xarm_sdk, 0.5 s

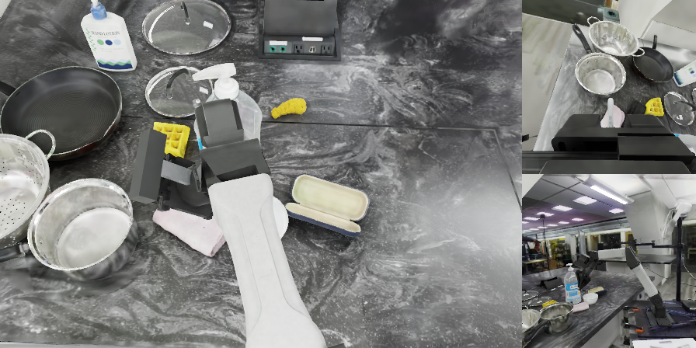R 500 -44 154, 50 53 -68, 83 -51 21, 8. Camera 152 1 757, 47 -26 -84, -47 -88 1
arm.set_servo_cartesian([500.1, -44.0, 154.0, 163.1, -44.3, 70.3])
arm.set_gripper_position(94)

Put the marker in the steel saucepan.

arm.set_servo_cartesian([540.3, 12.1, 179.1, 164.2, -48.5, 51.1])
arm.set_gripper_position(0)
